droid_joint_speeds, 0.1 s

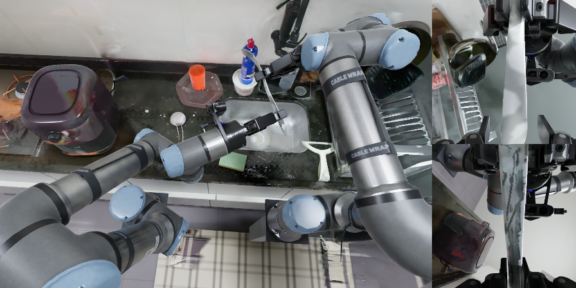R joints -80 -76 -102 -122 162 -233, 310 -102 485, -32 91 -26, -44 11 89, 16. L joints -119 -72 -146 40 58 -70, 215 -159 444, 47 -88 2, -32 -15 94, 54. Camera -125 -11 1005, 40 2 -91, 6 -100 0

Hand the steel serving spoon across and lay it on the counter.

[0.00, 0.00, 0.00, 0.00, 0.00, 0.00, 1.00, 0.00, 0.00, 0.00, 0.00, 0.00, 0.00, 0.43]
